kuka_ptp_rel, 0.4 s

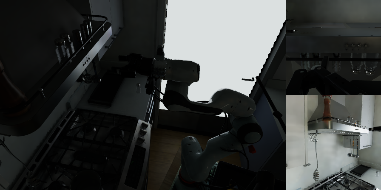R joints 34 -54 -12 -124 -27 161 16, 405 99 768, 95 32 -1, -32 95 1, 87. Camera -52 642 1205, 38 -65 -66, -86 -51 0

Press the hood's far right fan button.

PTP_REL {A1 -0.20, A2 -0.05, A3 0.13, A4 -0.05, A5 -0.06, A6 -0.09, A7 0.12}
GRIP(86.7)
